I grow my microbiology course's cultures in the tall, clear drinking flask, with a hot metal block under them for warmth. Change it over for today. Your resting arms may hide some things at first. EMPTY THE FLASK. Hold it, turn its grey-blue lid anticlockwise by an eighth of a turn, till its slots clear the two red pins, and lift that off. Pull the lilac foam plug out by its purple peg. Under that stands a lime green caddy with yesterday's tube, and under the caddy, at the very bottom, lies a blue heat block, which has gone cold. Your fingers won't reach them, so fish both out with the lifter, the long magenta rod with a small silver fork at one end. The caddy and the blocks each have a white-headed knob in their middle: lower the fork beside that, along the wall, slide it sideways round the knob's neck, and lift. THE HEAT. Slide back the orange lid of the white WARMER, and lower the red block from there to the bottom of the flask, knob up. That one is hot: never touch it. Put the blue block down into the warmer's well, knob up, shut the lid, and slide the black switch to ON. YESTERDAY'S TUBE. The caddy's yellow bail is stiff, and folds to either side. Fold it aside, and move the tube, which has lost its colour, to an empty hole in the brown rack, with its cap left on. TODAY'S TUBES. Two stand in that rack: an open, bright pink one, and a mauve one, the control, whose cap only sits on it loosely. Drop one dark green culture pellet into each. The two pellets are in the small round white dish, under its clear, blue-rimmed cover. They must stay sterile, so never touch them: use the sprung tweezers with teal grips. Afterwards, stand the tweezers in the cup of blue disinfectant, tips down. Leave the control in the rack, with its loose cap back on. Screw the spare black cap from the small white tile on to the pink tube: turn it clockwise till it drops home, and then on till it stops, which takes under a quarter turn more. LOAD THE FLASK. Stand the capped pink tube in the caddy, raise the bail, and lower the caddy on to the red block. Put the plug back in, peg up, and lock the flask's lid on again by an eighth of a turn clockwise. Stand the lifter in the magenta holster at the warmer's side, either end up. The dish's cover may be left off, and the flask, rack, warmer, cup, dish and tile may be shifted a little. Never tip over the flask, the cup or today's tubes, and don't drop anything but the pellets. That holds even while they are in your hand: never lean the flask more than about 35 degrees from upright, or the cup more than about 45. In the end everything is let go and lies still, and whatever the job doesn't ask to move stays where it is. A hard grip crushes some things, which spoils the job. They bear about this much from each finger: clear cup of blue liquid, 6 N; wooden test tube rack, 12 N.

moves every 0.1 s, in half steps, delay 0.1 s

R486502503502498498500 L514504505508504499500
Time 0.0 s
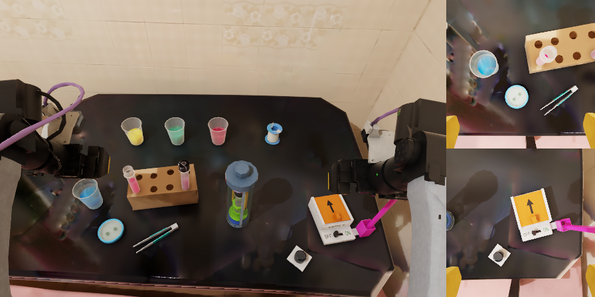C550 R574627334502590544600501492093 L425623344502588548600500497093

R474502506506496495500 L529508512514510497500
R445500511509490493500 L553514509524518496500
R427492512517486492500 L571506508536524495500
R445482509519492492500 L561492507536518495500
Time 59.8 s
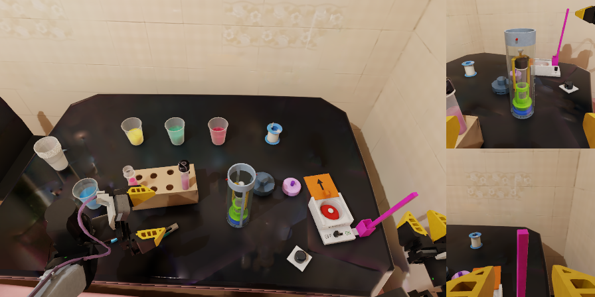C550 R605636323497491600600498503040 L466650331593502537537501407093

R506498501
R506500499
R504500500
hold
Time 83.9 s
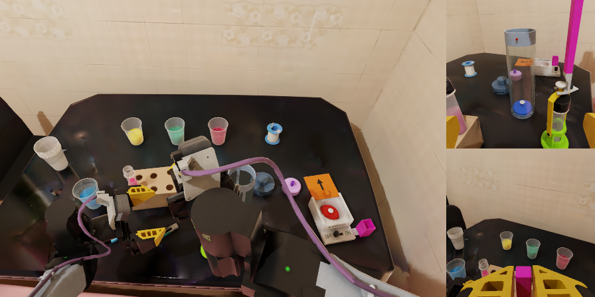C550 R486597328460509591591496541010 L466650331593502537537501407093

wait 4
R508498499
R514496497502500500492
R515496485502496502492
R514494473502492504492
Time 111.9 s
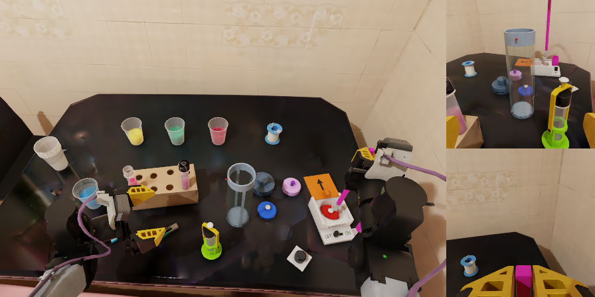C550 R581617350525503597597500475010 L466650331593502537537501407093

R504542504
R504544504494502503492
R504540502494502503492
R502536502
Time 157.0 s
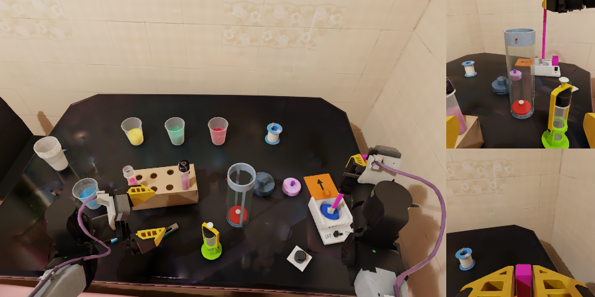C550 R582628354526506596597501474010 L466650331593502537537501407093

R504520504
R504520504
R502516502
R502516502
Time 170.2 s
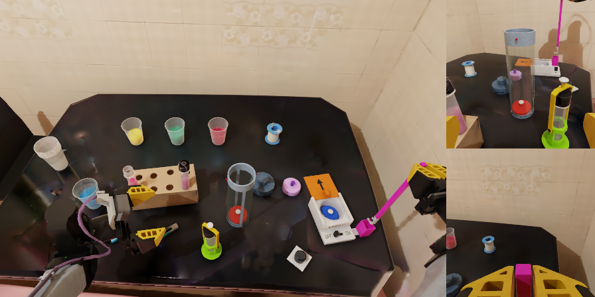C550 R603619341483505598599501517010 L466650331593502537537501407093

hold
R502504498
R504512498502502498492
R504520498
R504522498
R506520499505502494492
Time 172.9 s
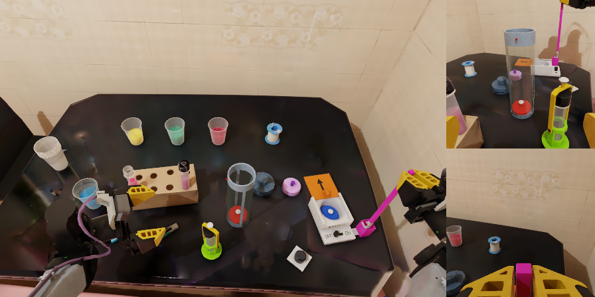C550 R599623340477500597597496523010 L466650331593502537537501407093

R512488505487514509492
R506466499489512507492
R498442496492508505492
R496444496
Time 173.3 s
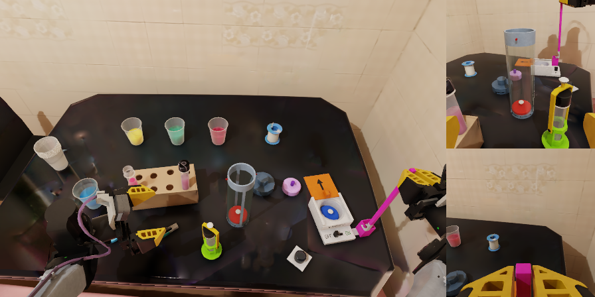C550 R600621341481505598598503519009 L466650331593502537537501407093

R496458496
R498480498
R500484500
R500480500504502496492
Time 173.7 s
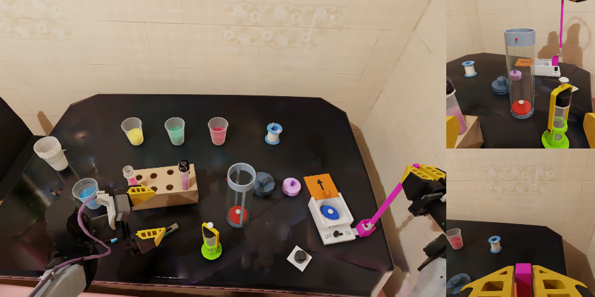C550 R600619340482506598598504518009 L466650331593502537537501407093

R500478500503502494492
R500478500503502494492
R500478500503500494492
R506492499506500495492
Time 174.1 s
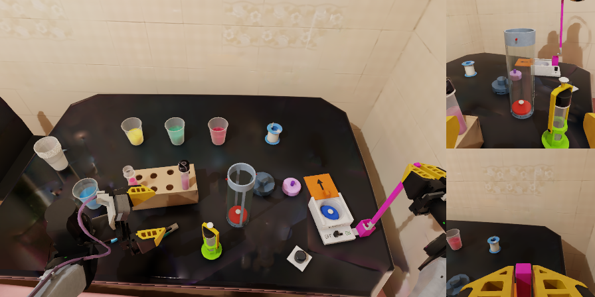C550 R600617341483505598598502517010 L466650331593502537537501407093

R512506499
R514514499506502499491
R518522500
R522530500504502504492
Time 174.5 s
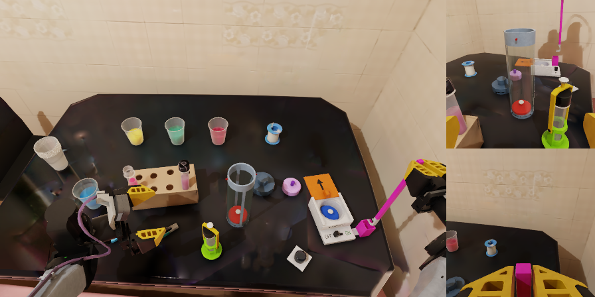C550 R600615341483503598598498517010 L466650331593502537537501407093

R524526502505502506492
R526522504505502506492
R522518502503502506492
R518518500
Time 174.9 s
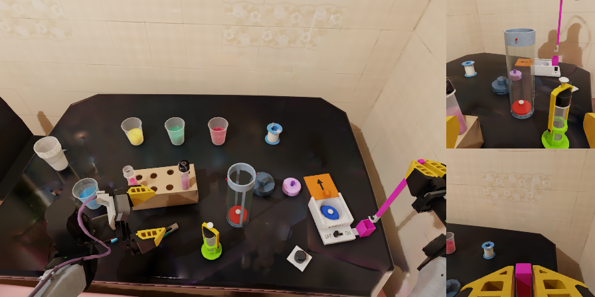C550 R602616342483501599599497517010 L466650331593502537537501407093

R516520497501500506491
R514522497499500506491
R514524497499500508491
R514524497499502508491
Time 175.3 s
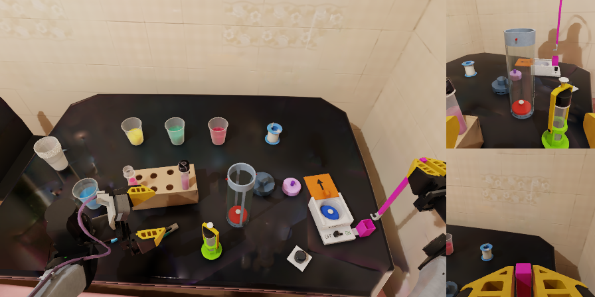C550 R603615342483500599599496517010 L466650331593502537537501407093

R510522497499500508492
R504514498
hold
hold
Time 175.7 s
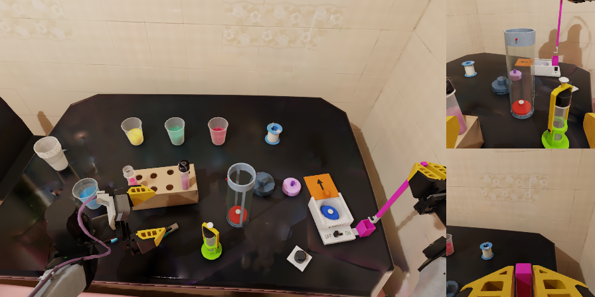C550 R604618341484500599599500516010 L466650331593502537537501407093

hold
hold
hold
hold
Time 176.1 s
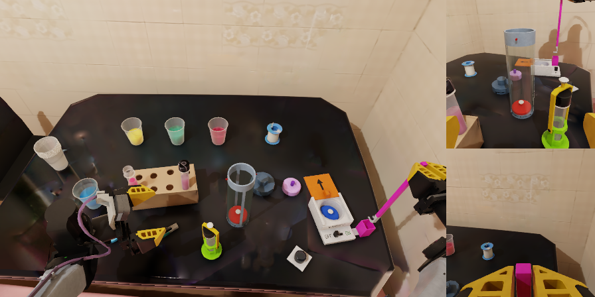C550 R604618341483499599599500517010 L466650331593502537537501407093

hold
R500506498
R497510494500500498491
R497518494
R498518496
R498518498
R498518498503500494491
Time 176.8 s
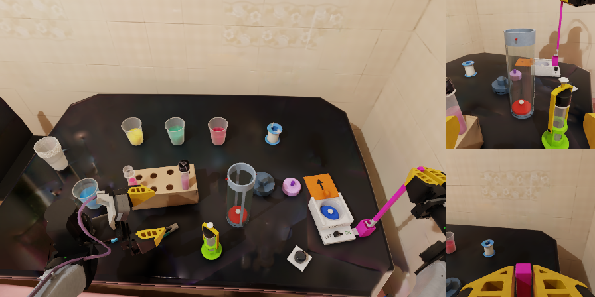C550 R603622341483500599599502517010 L466650331593502537537501407093

R500526500503500494491
R500532500503500494492
R502520502501500494491
R500516502501500494492
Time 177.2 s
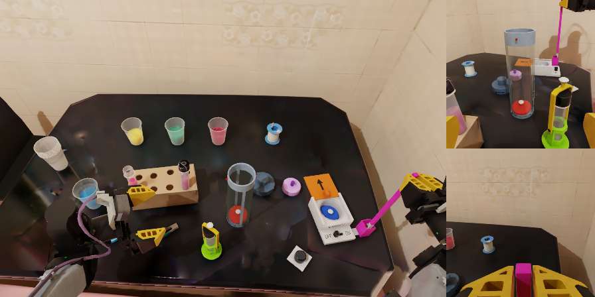C550 R603628340484500599599502516010 L466650331593502537537501407093

R500514500503500494492
R500520500501500494491
R500520502
R500512502
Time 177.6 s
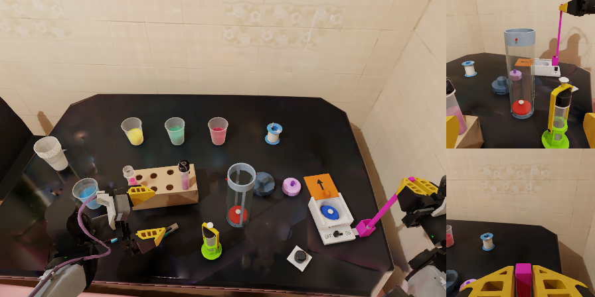C550 R603631340484500599599502516010 L466650331593502537537501407093

R500514500
R500516502502500496492
R500514502
R500508502
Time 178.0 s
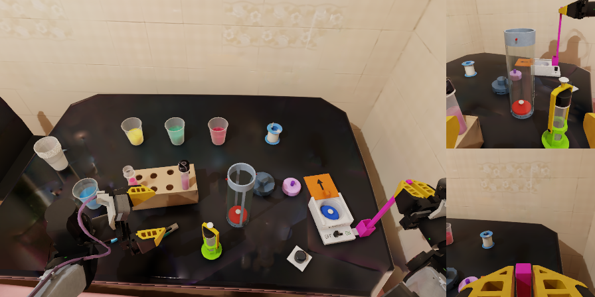C550 R603634340484500599599502516010 L466650331593502537537501407093

hold
hold
hold
hold
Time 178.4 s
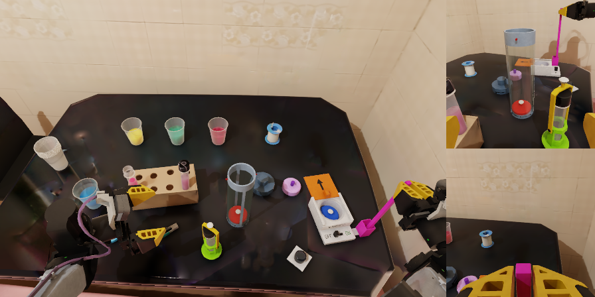C550 R603634340484500599599500516010 L466650331593502537537501407093

hold
hold
R500500500500500500527 L494516501492490499500
R500500500500500500527 L490532501484484497500
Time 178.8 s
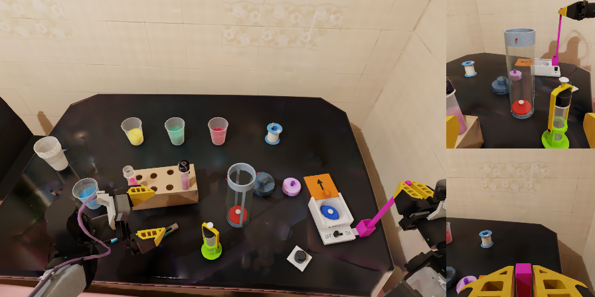C550 R603634340484500599599500516015 L466650331593502537537501407093

R503498486500506496521 L478538506480470498500
R508496471501514494500 L465536513476460500500
R513504445500524496500 L454530522476452502500
R516506426498532496500 L448532525474450502500
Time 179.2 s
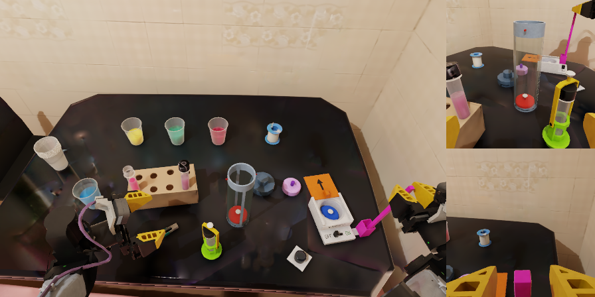C550 R604635337488500599599498512036 L462652332587505550550495414093

R504516425488538495500 L444544521468448503500
R490528433476540496500 L441552517466448503500
R460526451469528495500 L447554513466452503500
R439530465463518495500 L451552510468458505500
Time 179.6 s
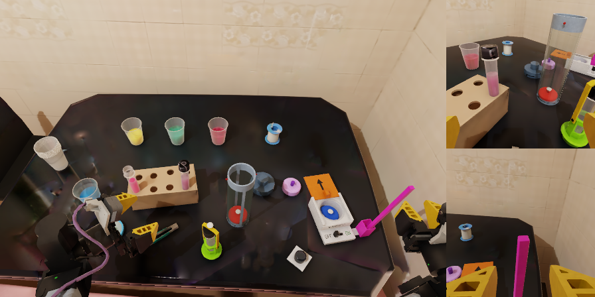C550 R602633326506503600599488495036 L455656334572512568569488429093

R427532474462510497500 L455550510470462505500
R446524485468506503500 L464536507478472504500
R439518487472498498500 L462528507482472506500
R429518488472492496500 L459524508483470508500
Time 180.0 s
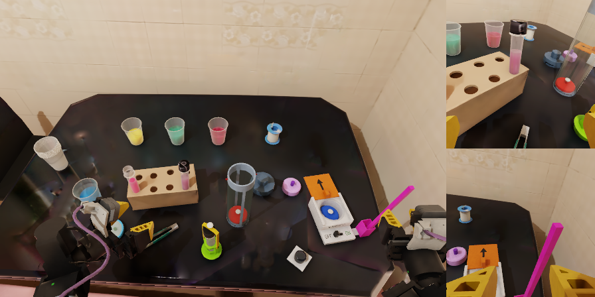C550 R593635323510516598598482493036 L450662335562522575578479441093

R415512487471486492500 L455520510485468509500
R403506488473476488500 L447524511479466514500
R401504489473470484500 L437524514475464516500
R427508488477476490500 L447514513481470514500
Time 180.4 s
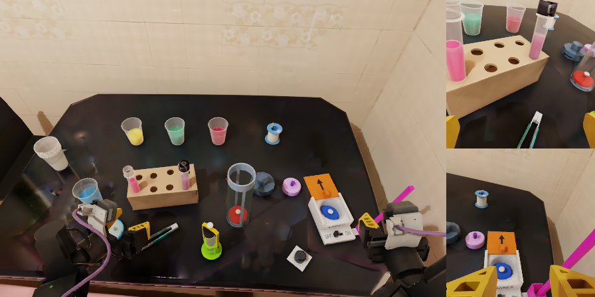C550 R579636323500527596597475507036 L444667336549533580587477456093

R429512488477474490532 L445518513479470516500
R425508486479470488532 L441528511473468516500
R413502490481460484517 L437532514468468521500
R413502490481458484500 L437532514466470523500
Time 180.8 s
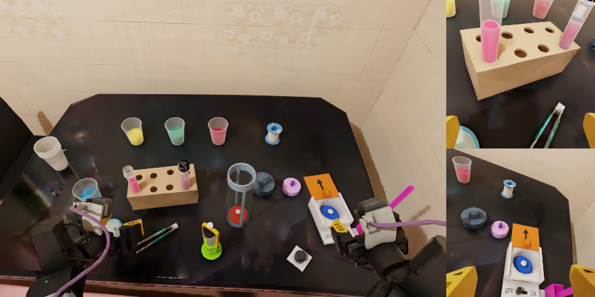C550 R568638323485537592592471527068 L437671337536547581593477472093

R421506491481458484500 L437532512464472527500
R427508490483458483500 L439534509462476529500
R431508490484458483500 L442536507461480532500
R433504490486458483500 L446538507459484534500
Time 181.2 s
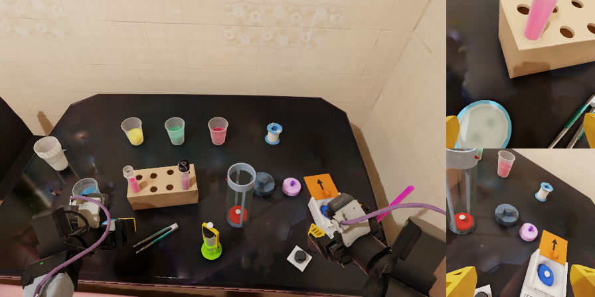C550 R555640323466546582580467551068 L429677338520566573598483489093

R431502490486456481500 L452538504459490536500
R433500492488456481500 L458538504459494538500
R435502492490456481500 L466532503465498535500
R439502491490456481500 L474530504469502533500
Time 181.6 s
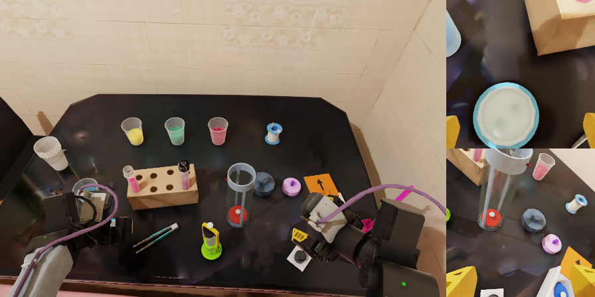C550 R544641323451554568561465571068 L424685339508583556600495494093

R439500489492456481500 L480518504478502524500
R439498489494456478500 L484506505487502517500
R439498487496454478500 L487496507495500510500
R439498487496454478500 L491492507499502508500
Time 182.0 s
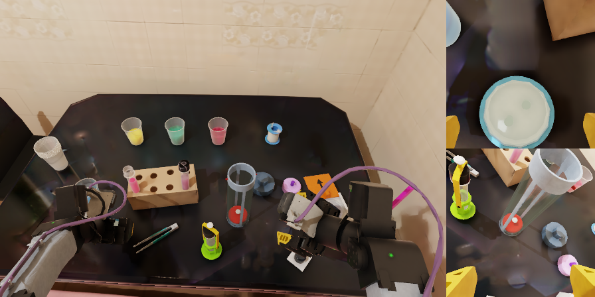C550 R534643324442562552537463585068 L423688339501588548600502493093

R441498489496454478500 L495494506499502506500
R441500489496454478500 L495494506
R443504487496454478500 L497494506
R442502485498454478500 L496494504
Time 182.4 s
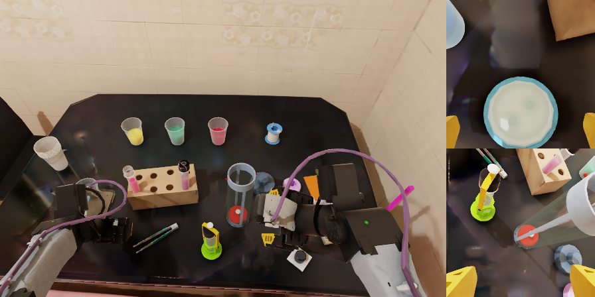C550 R523645325437570535511464592068 L422688339500588547600503493093

R444502485498454476500 L498496502
R445504487498454474500
R447506487496454474500
R448508484496454474500
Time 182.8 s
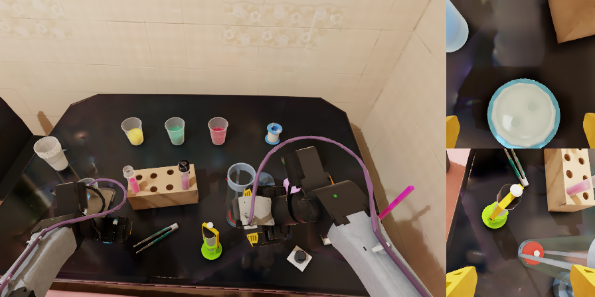C550 R513647326439577519483464592068 L422687339499588547600505493093

R452510482496454472500
R456510482496454472500
R460512481495454470500
R464514479495454470500
